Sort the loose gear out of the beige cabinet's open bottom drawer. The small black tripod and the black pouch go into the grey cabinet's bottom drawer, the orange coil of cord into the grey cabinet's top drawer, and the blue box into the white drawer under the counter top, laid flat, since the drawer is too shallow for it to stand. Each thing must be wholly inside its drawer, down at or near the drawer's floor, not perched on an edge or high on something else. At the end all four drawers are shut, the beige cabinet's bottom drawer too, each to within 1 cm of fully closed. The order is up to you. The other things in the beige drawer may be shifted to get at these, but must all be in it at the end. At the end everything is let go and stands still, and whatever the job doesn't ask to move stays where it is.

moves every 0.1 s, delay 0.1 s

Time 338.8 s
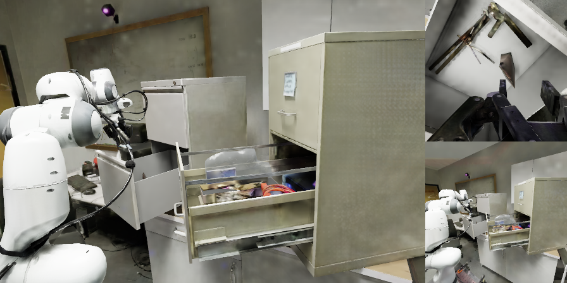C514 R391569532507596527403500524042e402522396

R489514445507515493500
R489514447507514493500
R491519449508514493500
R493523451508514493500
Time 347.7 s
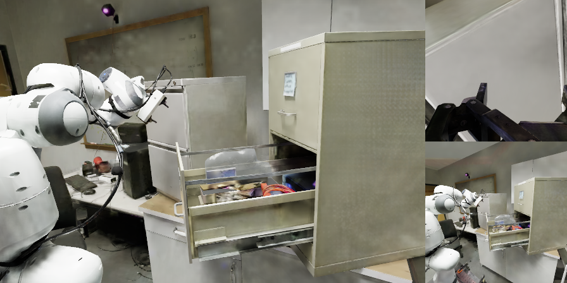C514 R439535542536551578437575480083e406516377

R493459511498478479500
R493465511499481482500
R493472510499484485500
R493483509499489489500
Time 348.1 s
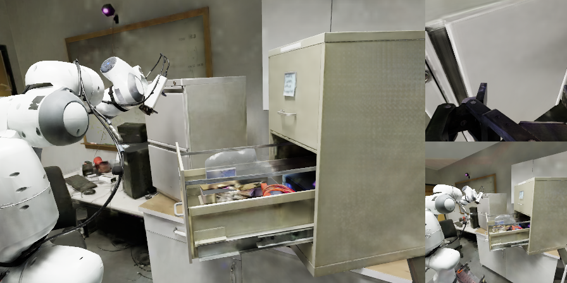C514 R439523544529547583457584467083e406516377

R493491509500493493500
R494497509500495495500
R494499509500496496500
R495499508500497497500
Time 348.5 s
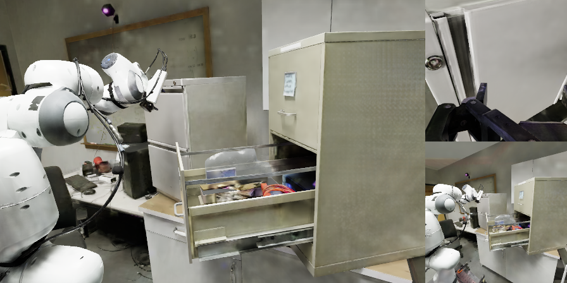C514 R439521544528546584461586466083e406516377

R495499508500497497500
R496499508501497498500
R497499507
R498500504
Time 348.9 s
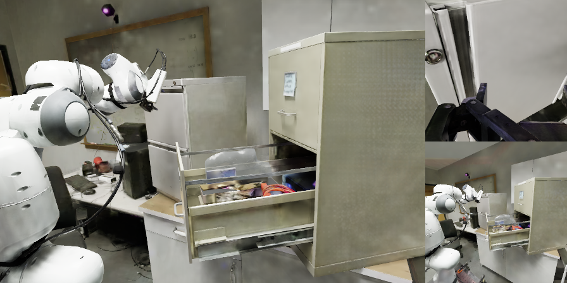C514 R437520545527546585464587465083e407516378

R499500502
hold
hold
hold
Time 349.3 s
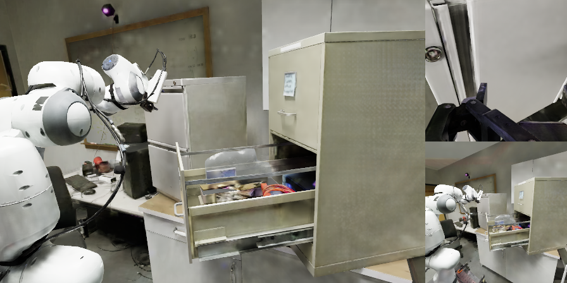C514 R437520546526545585465587465083e407516379

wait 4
R503500500
R505500502
R511500507
R517500513
R521500518
R523501521499501499500
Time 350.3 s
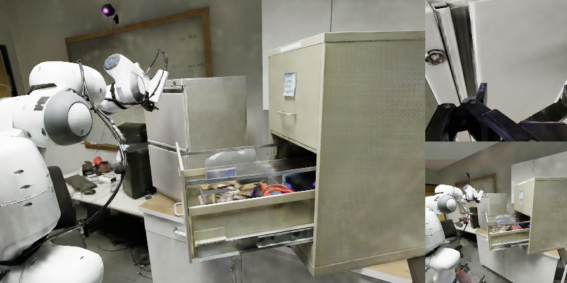C514 R439520547526545585464587465083e407517381

R518500518
R515501516
R514501514
R511501510
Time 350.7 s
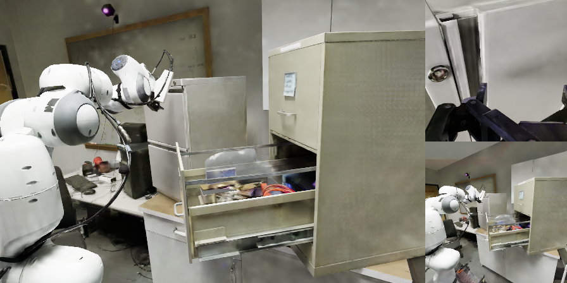C514 R444521552526545585464587465083e409518385

R511501509
R511502509
R509501507
R509502507
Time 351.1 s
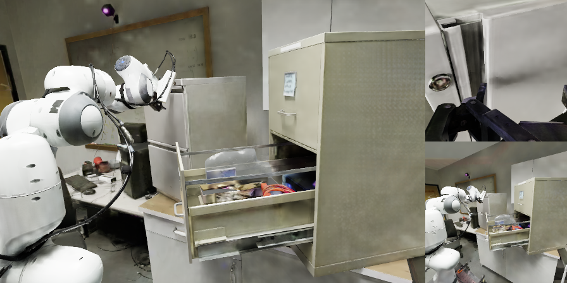C514 R446521554526545585464587465083e409519388

R509502507
R509503507
R510503507
R509502507
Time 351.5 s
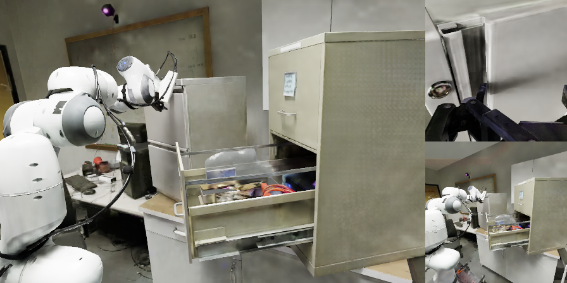C514 R447522555526545585464587465083e410519390

R508502506
R506501504
R505501503
R504500502
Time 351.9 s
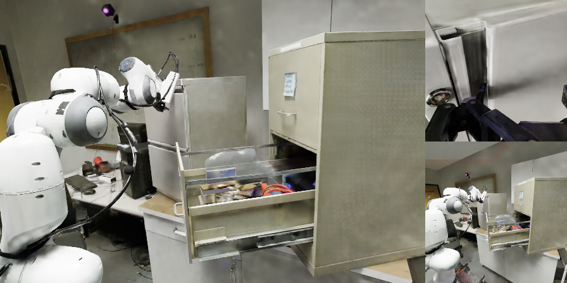C514 R448522557526545585464587465083e410520391

R504500501
R504500501
R504500501
R503499501
R503499500
R502499500
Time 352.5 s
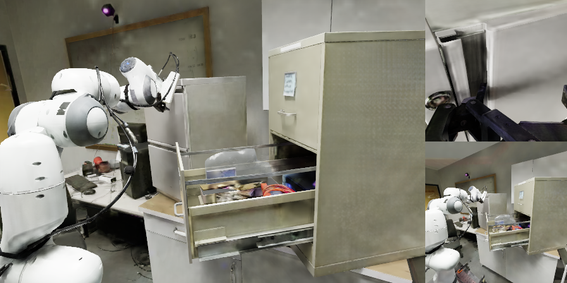C514 R449523557527545585465587465083e411520392

R502499500
R502502500
R502505500499501501500
R501514499498501502500
R500524498497501503500
R499533497497501504500
R498543496496501505500
R496549493495501505500
R494555491494501505500
R489555486493501505500
R485555482492501506500
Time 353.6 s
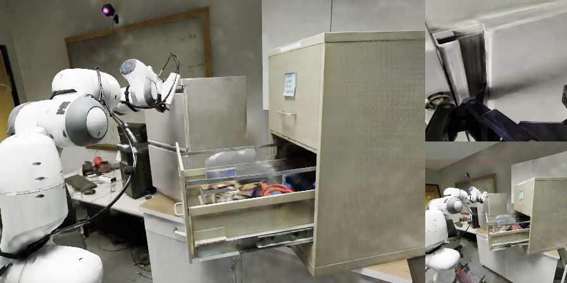C514 R449523557526543586465587467084e410520391

R480555476491501506500
R475555471490501506500
R469555466490502506500
R466555462490502506500
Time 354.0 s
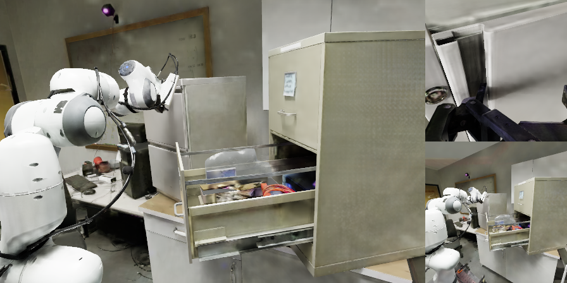C514 R447523556525542587465588468084e410519389

R460555456490502505500
R465555462490502505500
R461555458490502505500
R469555465490502504500
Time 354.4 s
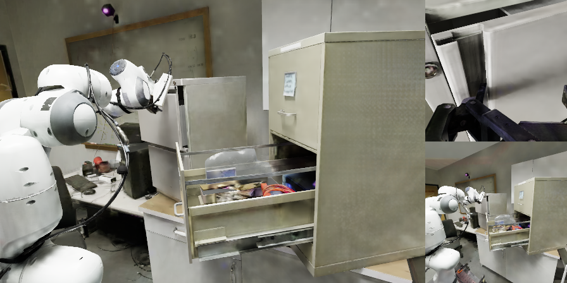C514 R440523549525543587464587468084e408517382

R473555469490502504500
R469555464490502504500
R463555459490502504500
R467555462490502504500
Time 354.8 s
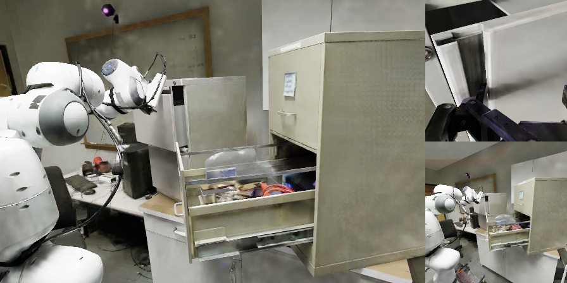C514 R435523545525543587464587467084e406516377

R470555465490502504500
R466555462490502504500
R462555457490502504500
R466555461490502503500
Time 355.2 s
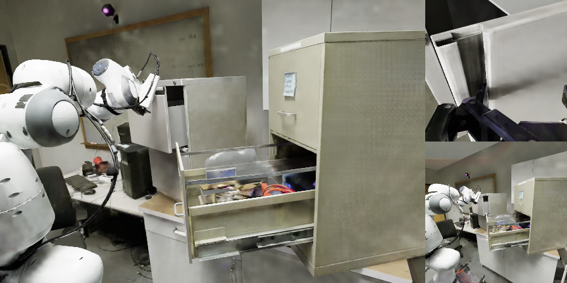C514 R429523539524543587463587468084e404515371

R470555465490502503500
R467555462490503503500
R462555457490503503500
R468555462490503503500
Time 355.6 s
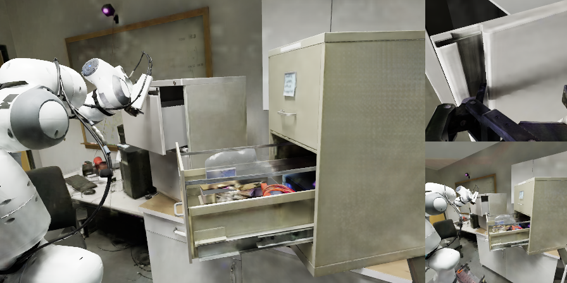C514 R423523533524543587463587467084e402515364

R472555466490503503500
R469555463490503502500
R464555458490503502500
R469555463490503502500
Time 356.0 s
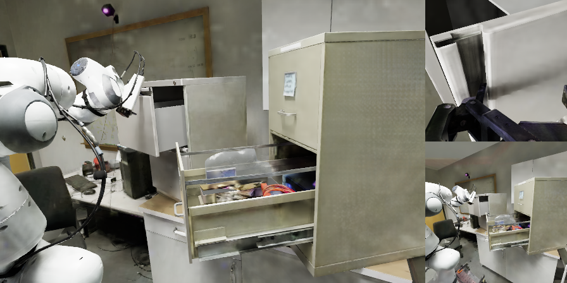C514 R417523527523543587462587467084e400515358

R473555467490503502500
R469555463491503502500
R465555459491503502500
R470555463491503502500
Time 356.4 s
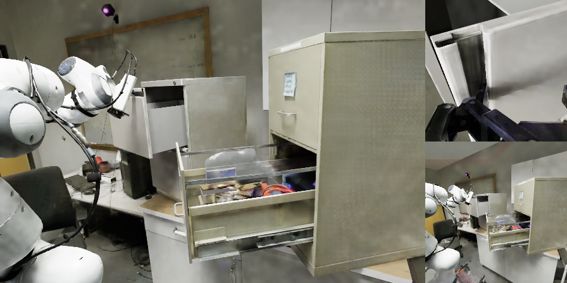C514 R410523521523544587462586467084e398516351

R474555467491503502500
R474555468491503502500
R473555467491503502500
R472555466491503502500
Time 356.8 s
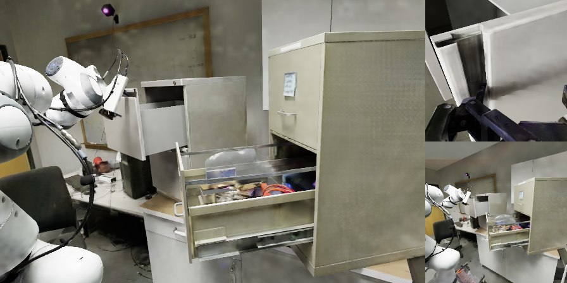C514 R405523516523543587463587467084e396517346

R471555465491503502500
R476555470491503502500
R478555471491503502500
R480555473491503502500
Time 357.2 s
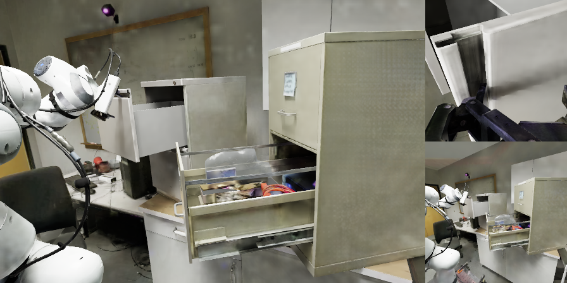C514 R400523511523544587463587467084e394518342

R482555475491503502500
R483555476491504502500
R484555477491504502500
R484555477491504502500
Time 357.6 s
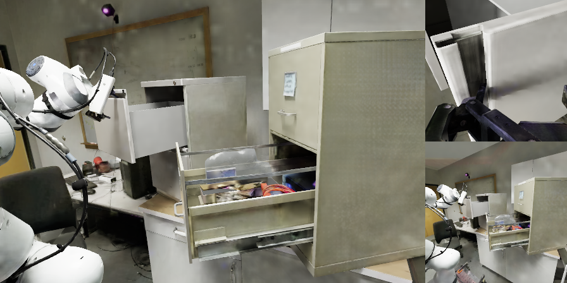C514 R397523508523543587463587467084e394519339

R485555478491503502500
R486555479491503502500
R487555481491503503500
R488555481491504503500
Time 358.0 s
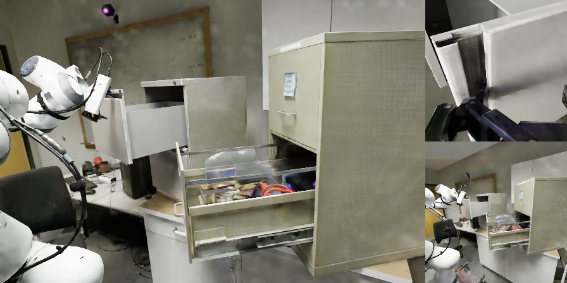C514 R394523505523543587463587466084e393520337

R490555483491504503500
R490555483491504503500
R490555483491504503500
R490555483491504503500
R490555483491504503500
R490555483491504503500
R490555483491504503500
R490555483491504503500
R491548484491504502500
R492541485492504502500
R493524486492504501500
R495506488493504500500
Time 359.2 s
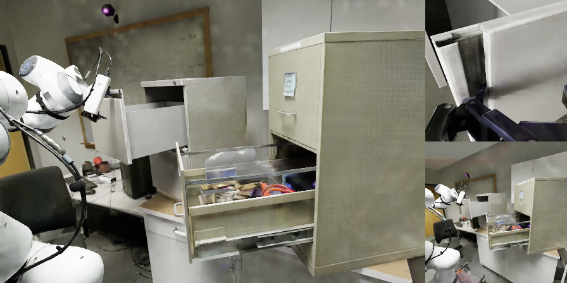C514 R394523505523544587463587466084e393520336

R488494482495503500500
R481482478497502500500
R479477472499502501500
R480477467499504502500
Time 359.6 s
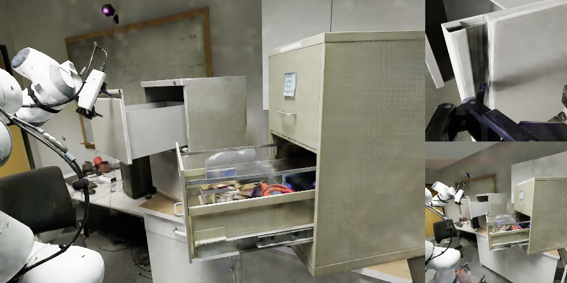C514 R391519502525547585462585463083e394521335

R499490463500509506486
R516502462501513510486
R522510470501513510490
R531517472502515511500
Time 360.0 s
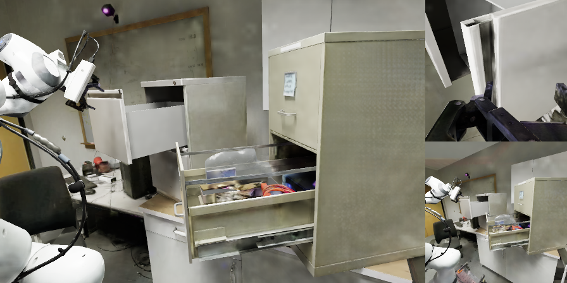C514 R390513493527549583456583466070e393523330

R537522474502516512500
R543525472503518513500
R545526471503519513500
R545527469503519514500
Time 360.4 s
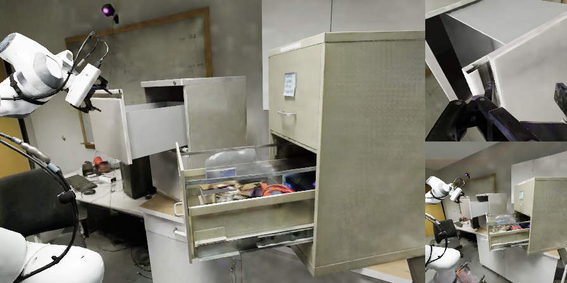C514 R399516488532551580442577474070e392525326

R545527468503519514500
R544526468503519514500
R544526468503519514500
R543526469504519514500
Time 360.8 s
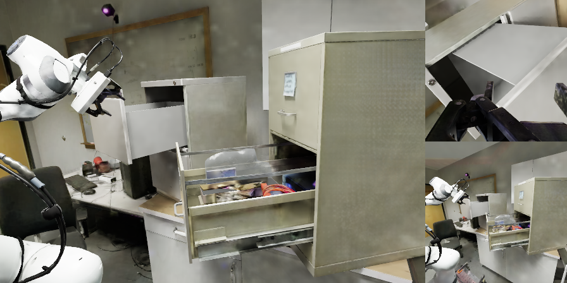C514 R412520482537554575429569486070e389528322

R543527469504519514500
R543527469503519514500
R543527469503519514500
R542526470503519513500
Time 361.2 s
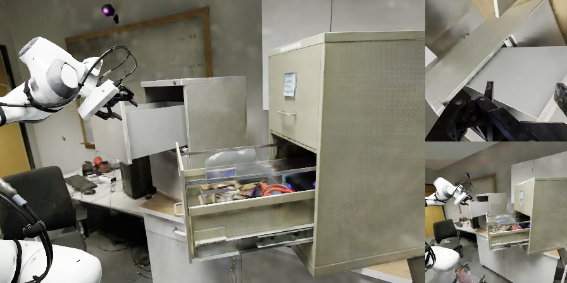C514 R427526474542558570418557502070e386531319

R542526470503519513500
R542526471503519513500
R542527472503519513500
R542528475503519513500
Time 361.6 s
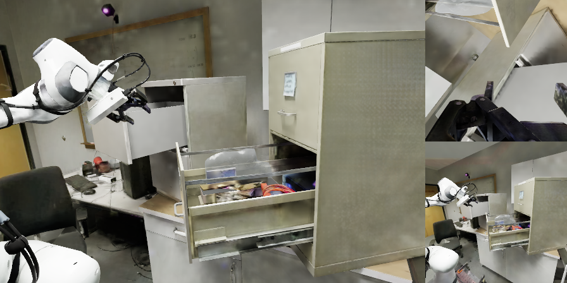C514 R438530469545561565413548515070e383532318

R543528478503519512500
R541528481502519512500
R542529485502519511500
R543529489501519510500
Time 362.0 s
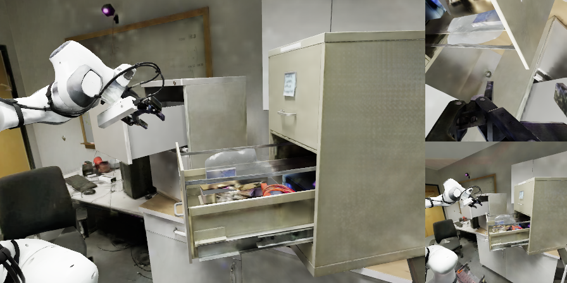C514 R451535463548565559412537530070e381532319

R543530492501518510500
R545530496501518509500
R545529498501518509500
R546526501502518508500
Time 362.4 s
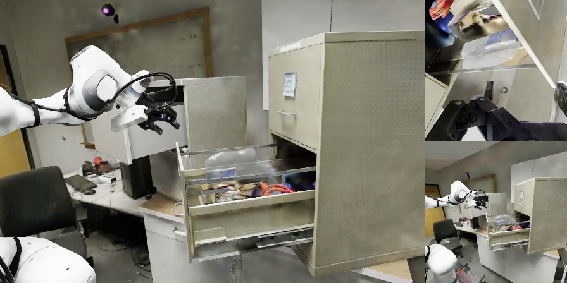C514 R464542461550570551415529544070e380529325

R547524502502518507500
R548523503502518507500
R547522503501518507500
R548522503501518507500
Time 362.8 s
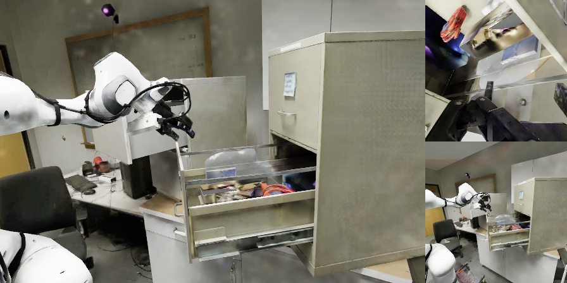C514 R477549460551574543421522557070e381525333

R548522503501518507500
R548522503502518506500
R549522503502518506500
R549522503501518506500
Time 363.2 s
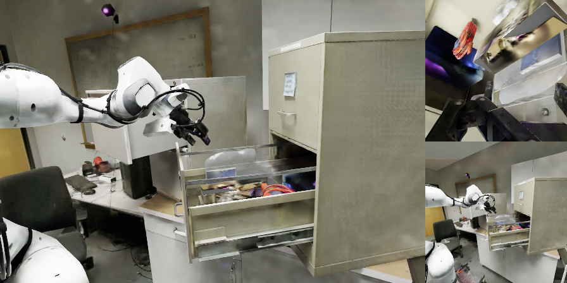C514 R490555460551578536429515569070e385520343

R549521503501518506500
R549521503501518506500
R549522502500518506500
R548522502500518506500
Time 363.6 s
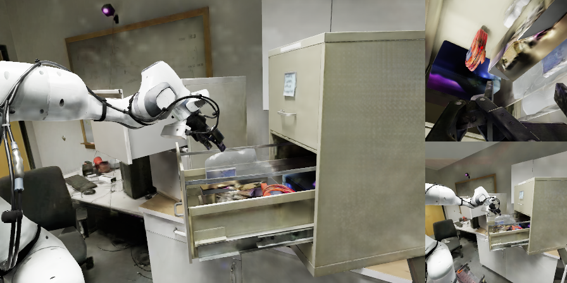C514 R505562461550582528441509580070e393516354

R548523501499518506500
R548523500499518507500
R547523500498518507500
R547522500498517507500
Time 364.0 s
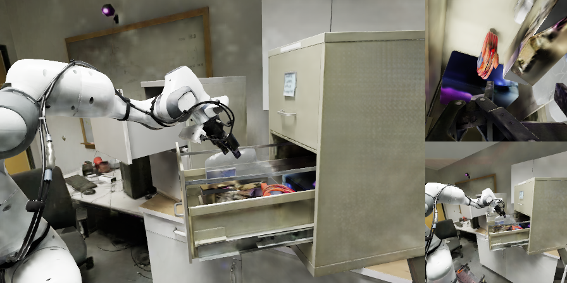C514 R517568462548585522452504587070e401515362

R547523501498517507500
R546522501498516507500
R533516500498513505500
R529515501498511505500
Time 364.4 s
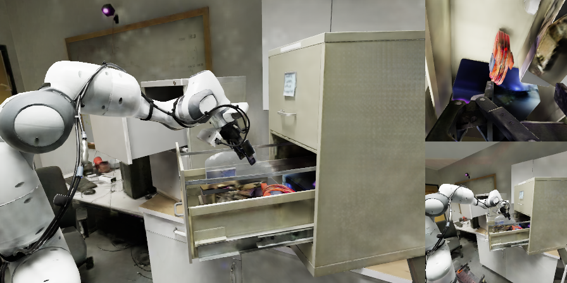C514 R530574462544588515464502593070e412516371

R524513500499511505500
R522511499499511505500
R520511499499510505500
R517510500500509504500
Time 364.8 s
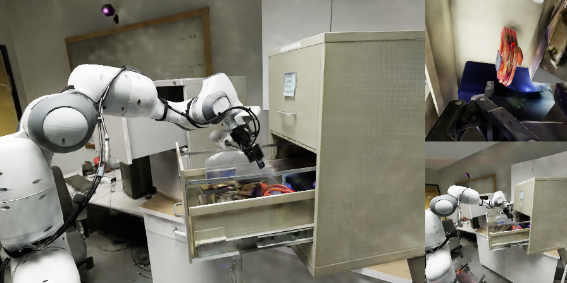C514 R538578462541590511471501596070e420517377

R514509500500508503500
R511508499500507503500
R507505498500506503500
R505505497499506503500
